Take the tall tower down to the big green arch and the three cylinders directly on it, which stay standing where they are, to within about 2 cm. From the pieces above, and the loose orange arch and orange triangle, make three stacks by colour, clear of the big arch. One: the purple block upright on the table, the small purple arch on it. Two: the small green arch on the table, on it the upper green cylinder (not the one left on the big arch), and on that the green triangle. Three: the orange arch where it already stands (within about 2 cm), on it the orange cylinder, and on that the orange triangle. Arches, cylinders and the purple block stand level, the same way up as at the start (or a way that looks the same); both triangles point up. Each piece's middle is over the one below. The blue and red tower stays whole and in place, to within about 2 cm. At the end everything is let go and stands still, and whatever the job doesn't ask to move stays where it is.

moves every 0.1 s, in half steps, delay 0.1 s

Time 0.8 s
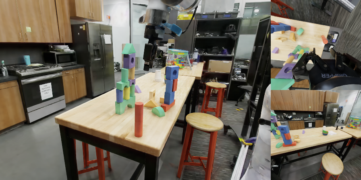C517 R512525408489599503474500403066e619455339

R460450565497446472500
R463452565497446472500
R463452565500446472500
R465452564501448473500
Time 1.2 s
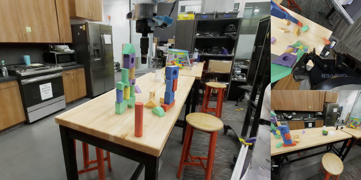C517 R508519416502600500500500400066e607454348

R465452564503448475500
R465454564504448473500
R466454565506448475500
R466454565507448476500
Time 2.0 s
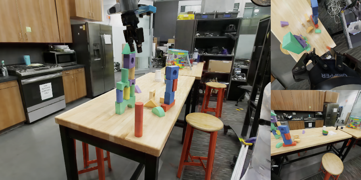C517 R500509433521597514551501414066e586458360

R465452564513450479500
R465450564514450480500
R463450565514450480500
R465450564514454483500
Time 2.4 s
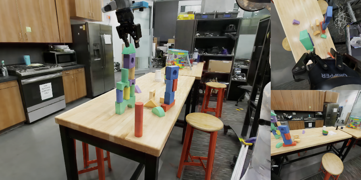C517 R496504442525593527571501430066e579461363

R466454559513460487500
R467460552511466492500
R470466544508472494500
R473470538507478496500
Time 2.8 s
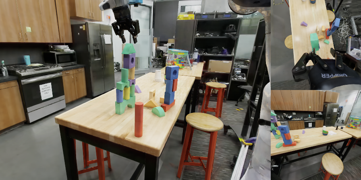C517 R492499449525590537584499445066e575463365

R476474532508482497500
R477476531507486499500
R479478530507486499500
R480478528507488499500
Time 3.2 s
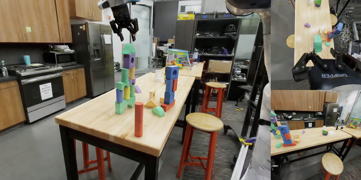C517 R490497452524588541588499452066e574464365

R482480530506488500500
R483480528506488500500
R486482523506492500500
R489484520503494500500
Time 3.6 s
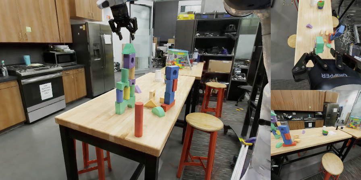C517 R489495455522587544590499456066e573464366

R490486516
R490488516
R491490514
R493490513
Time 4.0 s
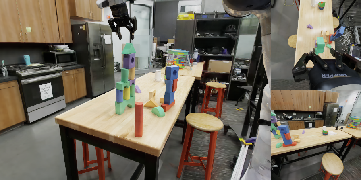C517 R488495455522587544590499457066e572464366

R494492511
R496494507
R497496503
hold
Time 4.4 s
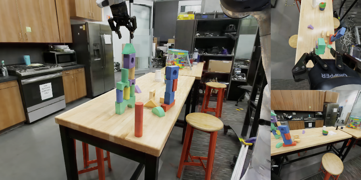C517 R488494457521587545591500458066e572465367

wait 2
R503500497
R503500497
R503500497
R503500497
R503500497
R503500497
R507518504
R511536511
R516556518
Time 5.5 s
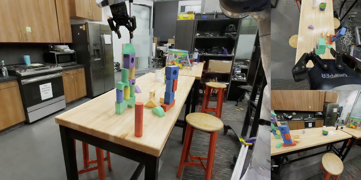C517 R487494457521587545591500458066e571465367

R516568524501502501500
R516566524
R517560520
R516544513
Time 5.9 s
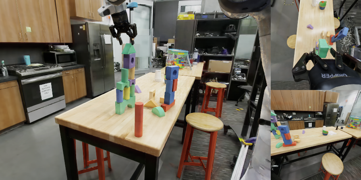C517 R489502462523587544591498458066e572465368

R516534507
R514520500503502506460
R513510496503502506460
R511504494503502506460
